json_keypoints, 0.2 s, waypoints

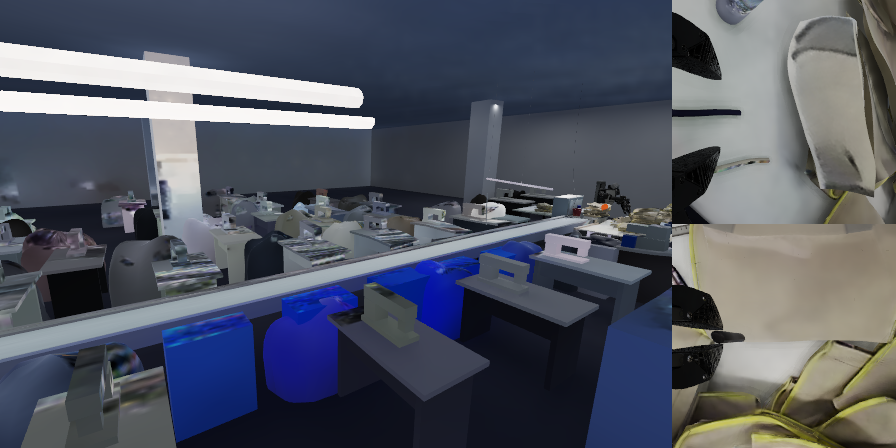R 561 -148 196, 23 9 -97, 87 44 25, 13. L 210 362 72, 69 -25 -68, -34 -94 0, 67. Camera 5517 -7418 1355, -95 23 -21, 23 97 0
{"right": {"points": [533.3, -159.4, 312.0, 546.3, -155.4, 191.6, 575.3, -140.8, 199.9]}, "left": {"points": [126.9, 392.1, 153.6, 195.0, 321.0, 72.3, 225.0, 403.1, 72.6]}}

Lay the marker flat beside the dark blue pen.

{"right": {"points": [516.5, -118.8, 314.8, 528.6, -82.9, 200.1, 553.6, -74.3, 208.8]}, "left": {"points": [126.8, 391.9, 153.6, 194.8, 320.5, 72.3, 225.1, 403.3, 72.7]}}
